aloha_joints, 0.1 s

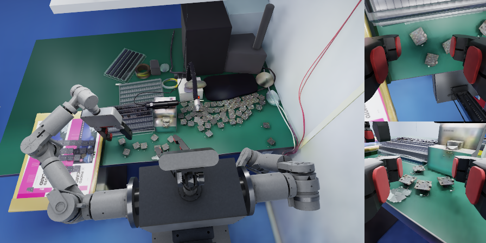R joints -64 101 121 77 -44 -103 -59, 392 91 70, 85 49 -20, 51 -86 3, 106. L joints -6 54 -2 -80 -99 91 -38, 462 367 93, -1 -14 -99, -16 -98 14, 106. Camera -160 24 1284, 50 -3 -87, -10 -99 -2
[-0.103, 0.938, -0.039, -1.396, -1.735, 1.593, -0.669, 1.00, -1.119, 1.758, 2.114, 1.337, -0.769, -1.795, -1.030, 1.00]

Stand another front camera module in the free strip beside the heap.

[-0.098, 0.938, -0.037, -1.388, -1.737, 1.592, -0.666, 1.00, -1.146, 1.773, 2.135, 1.341, -0.747, -1.789, -1.018, 1.00]
